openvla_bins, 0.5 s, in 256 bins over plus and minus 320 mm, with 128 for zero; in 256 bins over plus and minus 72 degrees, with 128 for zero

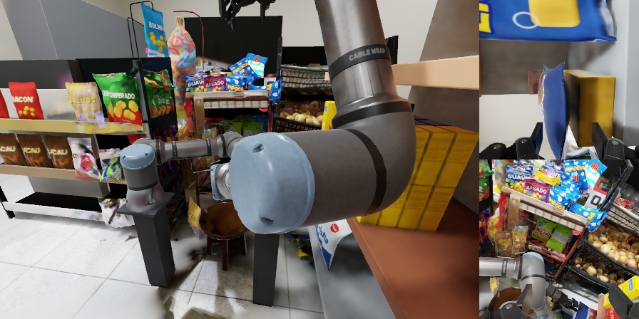R 24 -394 582, 7 24 97, 93 -36 2, 87. L 370 220 1124, 96 22 -15, -14 90 41, 58. Camera 940, 0 -93 -38

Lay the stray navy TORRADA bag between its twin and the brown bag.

128 128 128 128 128 128 254 130 129 127 128 128 129 168
